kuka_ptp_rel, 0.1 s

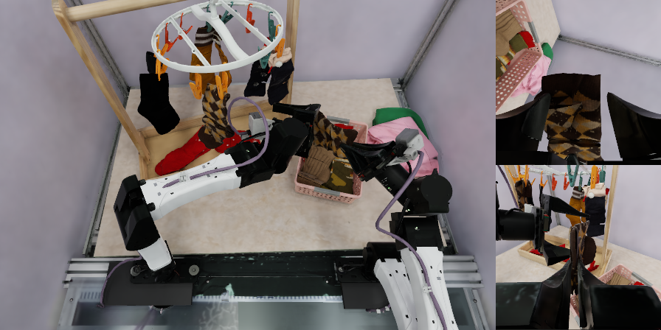R joints -1 26 31 12 -41 15, 225 -191 347, 74 64 21, 66 -74 -7, 8. L joints -63 97 88 -16 -37 -110, 310 -118 328, 87 -36 -34, 35 -4 94, 84. Camera -158 16 955, 48 4 -88, 0 -100 -4

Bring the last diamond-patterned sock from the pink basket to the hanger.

R: GRIP(0.0)
L: PTP_REL {A1 -0.22, A2 -0.02, A3 -1.68, A4 3.72, A5 -0.94, A6 -0.26}
L: GRIP(84.8)
